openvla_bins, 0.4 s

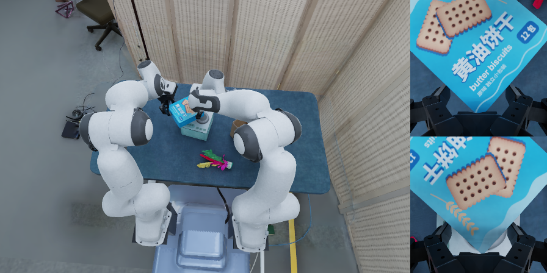R -32 -140 1300, -25 42 87, 26 -84 48, 75. L -190 -160 1306, 26 52 81, -24 85 -46, 75. Camera 1255, 0 -46 -89

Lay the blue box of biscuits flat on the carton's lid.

158 140 136 129 130 132 226 158 138 137 128 129 130 226
